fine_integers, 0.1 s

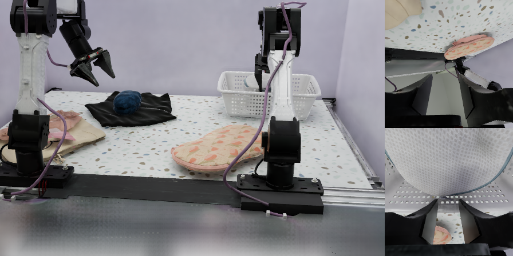R 501 -303 111, 31 -2 -95, -3 -100 1, 42. L 293 194 186, -19 -50 -84, 69 -68 25, 51. Camera -948 -181 547, 92 8 -37, 9 -100 1
50120,-30326,11137,30878,-446,4949,4180,29337,19432,18649,24960,9399,-5171,5090

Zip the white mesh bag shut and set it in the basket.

50025,-30393,13428,30729,-563,5124,4314,29338,19426,18655,24956,9396,-5172,5180
